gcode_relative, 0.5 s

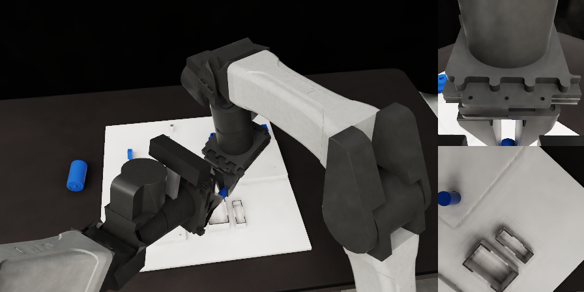R 345 -80 121, 13 -15 -98, -76 -65 0, 12. L 325 -57 120, 62 -73 -28, -76 -65 1, 11. Camera -121 10 706, 69 -12 -71, -16 -99 0

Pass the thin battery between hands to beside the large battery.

T1 G91 G1 X1.7 Y-3.4 Z2.4 A0.0 B0.0 C0.0 S29.4
T2 G91 G1 X-2.4 Y3.3 Z-1.0 A0.0 B0.0 C0.0 S0.0
